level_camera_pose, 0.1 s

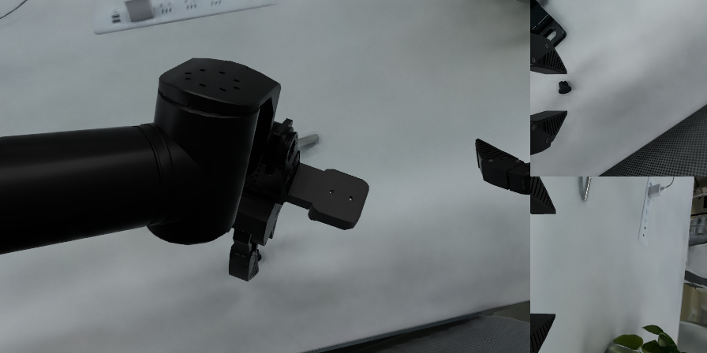R 293 633 405, -38 58 72, 88 -1 47, 108. L -12 725 282, 0 100 1, -37 1 -93, 45. Camera 780, 0 88 47, 100 0 0
R573658351462558572588499547108 L497681321500600501463501407045

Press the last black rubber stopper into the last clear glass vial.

L496682320501600500429500430045
